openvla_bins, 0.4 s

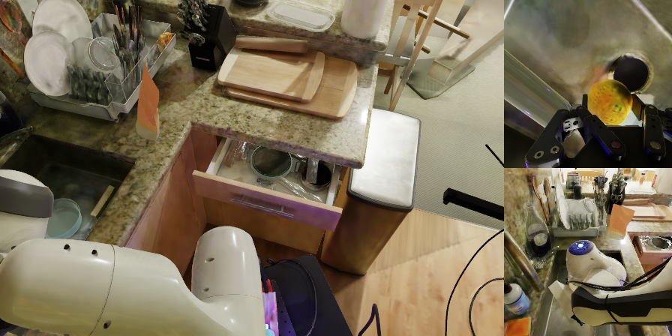R -659 184 998, -3 59 81, -37 -76 54, 66. Camera 1003, 1 -61 -80

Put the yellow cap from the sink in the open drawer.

177 84 102 129 114 110 75
